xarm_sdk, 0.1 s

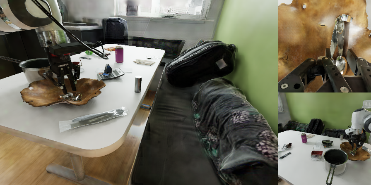R 471 20 57, 1 -19 -98, -100 -9 0, 35. Camera 260 -494 331, 70 53 -49, 63 -78 6
arm.set_servo_cartesian([470.6, 20.1, 57.1, 179.7, -11.2, -84.9])
arm.set_gripper_position(339)

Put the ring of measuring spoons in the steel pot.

arm.set_servo_cartesian([471.7, 16.9, 53.2, 179.7, -11.0, -85.2])
arm.set_gripper_position(333)
